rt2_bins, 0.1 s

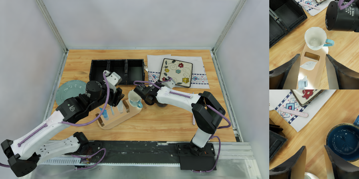R 311 -106 115, 71 -41 -57, -65 -68 -33, 29. L 211 97 274, 68 -61 -42, -67 -74 0, 44. Camera -167 10 952, 50 2 -86, 1 -100 -1

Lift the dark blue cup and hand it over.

0 130 128 127 130 129 125 165 128 128 128 127 127 128 118
